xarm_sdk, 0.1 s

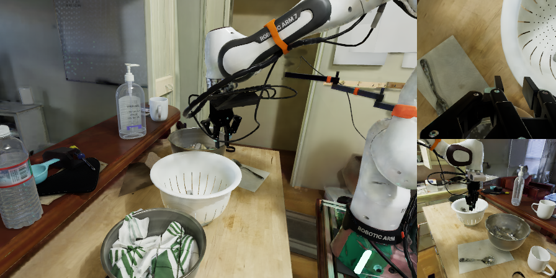R 446 -54 199, -9 -3 -100, 71 70 -9, 31. Camera 221 636 511, 34 -86 -38, -92 -39 5
arm.set_servo_cartesian([446.0, -54.3, 198.5, -175.1, -2.3, 134.6])
arm.set_gripper_position(297)

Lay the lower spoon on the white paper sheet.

arm.set_servo_cartesian([465.2, -1.9, 196.7, -176.8, -5.7, 131.2])
arm.set_gripper_position(293)
